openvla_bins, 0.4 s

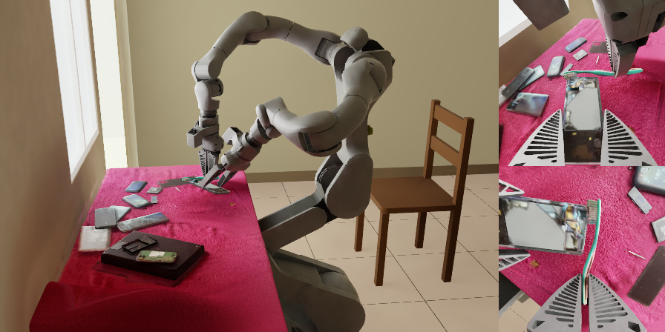R -151 38 2022, -3 91 42, -79 -28 54, 9. L -129 61 1895, -59 60 53, 67 1 74, 70. Camera 808, 0 -94 -34

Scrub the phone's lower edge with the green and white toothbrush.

124 128 122 128 128 128 0 129 128 129 128 128 128 63
